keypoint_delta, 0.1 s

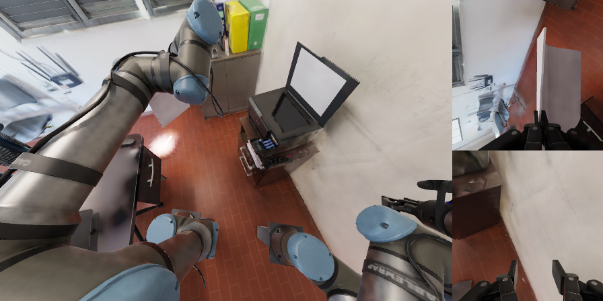R 547 491 54, 31 87 39, 95 -27 -17, 50. L -250 295 494, -64 63 43, 48 77 -42, 3. Camera 651, -5 88 47, 100 6 0

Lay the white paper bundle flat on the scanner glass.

R500500500496501501504498499 L563495528512494522519501520
